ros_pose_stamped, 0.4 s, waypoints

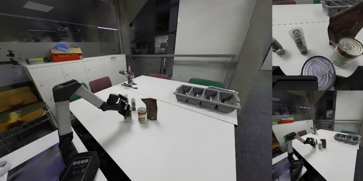R 448 -49 67, 84 -13 -52, -15 -99 1, 70. Camera 27 -586 586, 65 64 -41, 68 -73 -6
pose: {position: {x: 0.4484, y: -0.0487, z: 0.0670}, orientation: {x: 0.870, y: -0.061, z: 0.487, w: 0.041}}
gripper: {position: 0.0703}

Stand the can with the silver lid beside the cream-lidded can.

pose: {position: {x: 0.4673, y: -0.0461, z: 0.0768}, orientation: {x: 0.833, y: -0.045, z: 0.550, w: 0.036}}
gripper: {position: 0.0293}
